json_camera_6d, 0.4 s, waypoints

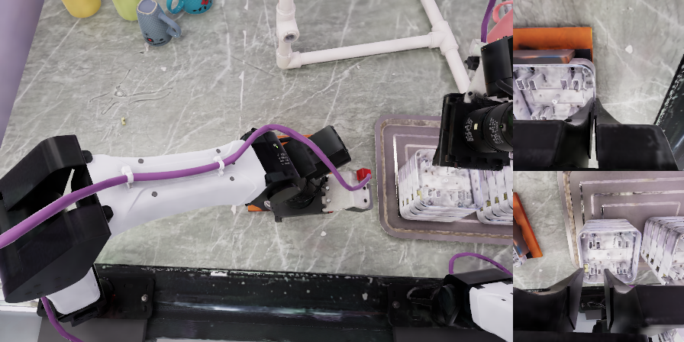R 301 -21 578, 7 -3 100, 99 8 -7, 30. L 67 65 682, 37 31 88, 1 94 -33, 2. Camera 706, -2 -34 -94
{"right": {"position": [0.301, -0.021, 0.578], "rotation": [0.080, -0.996, -0.040, 0.994, 0.083, -0.066], "gripper": 0.030}, "left": {"position": [0.067, 0.065, 0.682], "rotation": [0.928, -0.138, -0.346, 0.015, 0.942, -0.335], "gripper": 0.002}}

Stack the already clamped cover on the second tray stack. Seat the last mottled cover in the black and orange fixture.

{"right": {"position": [0.298, -0.024, 0.569], "rotation": [0.067, -0.997, -0.050, 0.996, 0.070, -0.053], "gripper": 0.030}, "left": {"position": [0.061, 0.063, 0.687], "rotation": [0.933, -0.133, -0.334, 0.021, 0.948, -0.318], "gripper": 0.000}}
